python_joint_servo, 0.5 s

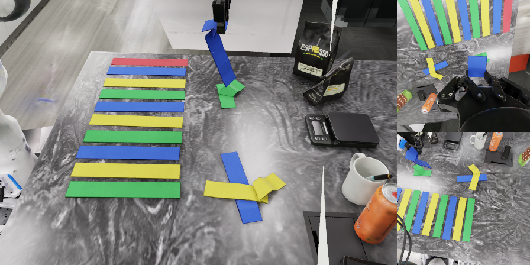R joints 2 18 1 -65 2 87 22, 651 38 307, 6 4 -100, 34 94 6, 50. Camera 472 -766 711, 11 71 -70, 99 -14 1
arm.servo_j([0.030, 0.313, 0.012, -1.133, 0.040, 1.510, 0.384])
arm.gripper.move(0.050)

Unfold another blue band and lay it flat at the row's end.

arm.servo_j([0.019, 0.286, 0.025, -1.102, -0.012, 1.407, 0.164])
arm.gripper.move(0.010)
